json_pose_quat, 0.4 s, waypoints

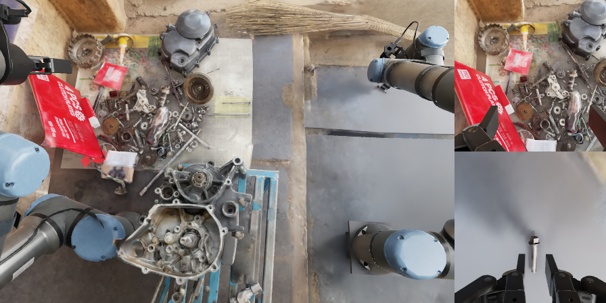R 637 -545 -113, -1 0 -100, 77 -63 0, 22. L 367 469 427, 48 2 -88, 1 -100 -1, 87. Camera 44 44 989, 25 4 -97, 5 -100 -3
{"right": {"position": [0.637, -0.545, -0.113], "rotation": [0.001, -0.904, -0.427, 0.003], "gripper": 0.022}, "left": {"position": [0.367, 0.469, 0.427], "rotation": [0.007, -0.969, -0.002, -0.247], "gripper": 0.087}}

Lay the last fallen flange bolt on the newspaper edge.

{"right": {"position": [0.635, -0.547, -0.141], "rotation": [0.001, -0.902, -0.432, 0.002]}}
